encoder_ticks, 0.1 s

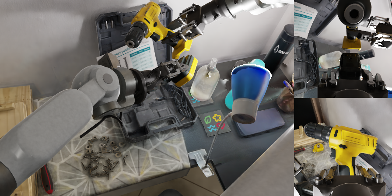R joints 80 1 -125 111 71 -29 -23, 493 -264 281, 50 52 -70, 70 -71 -3, 43. L joints -10 -63 69 -94 -132 22 -2, 389 -222 254, -1 -91 -42, -35 -39 85, 58. Camera 84 256 901, 37 -45 -81, -65 -75 11
2964,2065,624,3309,2858,1715,1782,43,1934,1328,2830,978,551,2300,2021,58

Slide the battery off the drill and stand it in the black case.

2964,2066,624,3309,2858,1716,1782,0,1932,1338,2830,966,553,2298,2023,17
